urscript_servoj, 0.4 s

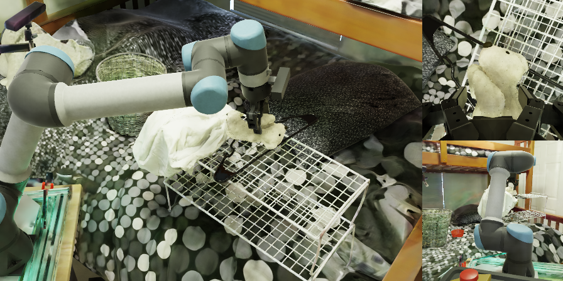R joints -178 -59 52 -94 -83 23, 744 196 447, 19 13 -97, -32 -93 -19, 70. Camera 614 -713 1168, -1 75 -66, 100 1 0
servoj([-3.0993, -1.0377, 0.9160, -1.6489, -1.4470, 0.4042])
rq_move(46)

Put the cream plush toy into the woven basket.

servoj([-3.0801, -1.0105, 0.8560, -1.5937, -1.5031, 0.4129])
rq_move(170)
